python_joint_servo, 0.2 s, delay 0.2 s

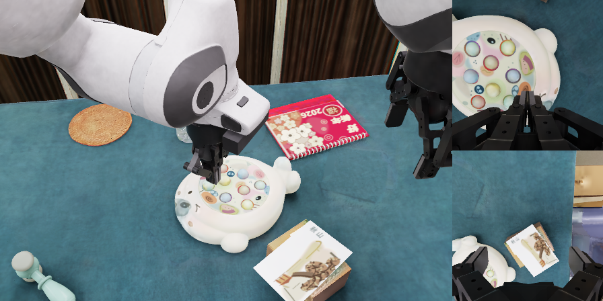R joints 0 -41 0 -154 -1 113 44, 326 -253 310, -1 -1 -100, -100 -2 1, 85. L joints -16 8 -14 -135 3 142 49, 444 -5 141, 0 0 -100, -81 59 0, 1. Camera -3 -9 665, 69 -3 -72, -6 -100 -2
right.servo_j([0.007, -0.716, -0.007, -2.689, -0.013, 1.964, 0.767])
right.gripper.move(0.085)
left.servo_j([-0.276, 0.144, -0.244, -2.348, 0.055, 2.481, 0.852])
left.gripper.move(0.001)

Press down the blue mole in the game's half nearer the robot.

left.servo_j([-0.284, 0.191, -0.247, -2.310, 0.071, 2.487, 0.857])
left.gripper.move(0.000)
